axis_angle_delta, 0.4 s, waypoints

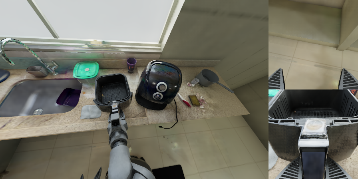R 745 -44 62, 74 -3 -67, -4 -100 0, 50. L 427 225 -235, 48 -1 -88, 1 -100 2, 119. Base. Camera 596 -67 625, 45 -23 -86, -28 -95 10

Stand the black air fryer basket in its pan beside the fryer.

right position: 3.1 -0.4 -1.4; rotation: 0.27 0.92 0.27 1.5; gripper: 0.8
left position: 0.0 0.0 0.0
base: 0.0 0.0 0.0
